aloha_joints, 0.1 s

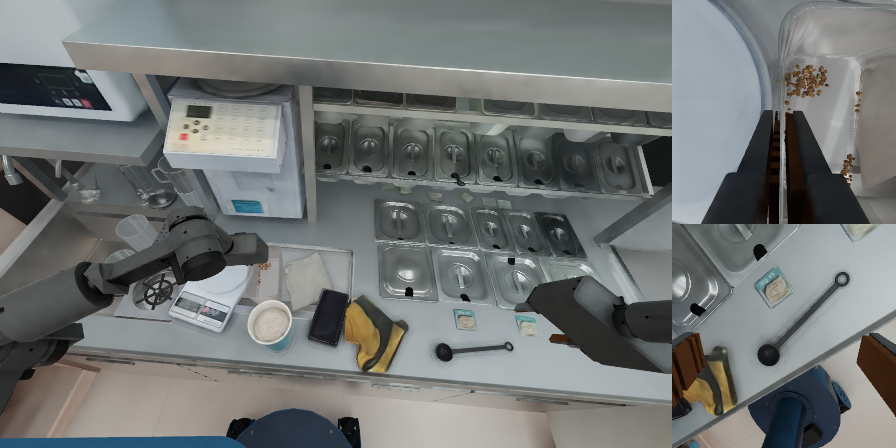R joints 67 5 -114 -74 -113 -103, 382 -501 414, 27 3 -96, -66 -72 -21, 68. L joints -35 99 -52 -88 85 -66, 574 82 276, 27 -7 -96, 6 -99 9, 2. Base. Camera 236 -117 908, 59 -3 -81, -1 -100 3
[-0.607, 1.727, -0.912, -1.544, 1.480, -1.147, 0.03, 1.172, 0.096, -1.987, -1.285, -1.979, -1.800, 1.00, 0.000, 0.000, 0.000]

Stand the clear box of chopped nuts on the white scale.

[-0.686, 1.748, -0.861, -1.614, 1.519, -1.117, 0.00, 1.171, 0.096, -1.987, -1.285, -1.979, -1.800, 1.00, 0.000, 0.000, 0.000]
